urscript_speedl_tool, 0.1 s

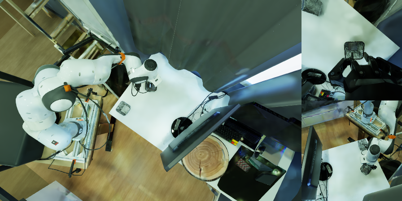R 1 977 313, 0 100 4, 3 -4 100, 45. Camera 1143, 0 99 16, 100 0 0

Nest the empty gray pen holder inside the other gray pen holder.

speedl(in_tool([0.000, 0.000, 0.000, -0.03, 0.00, 0.04]), a=5)
rq_move(125)
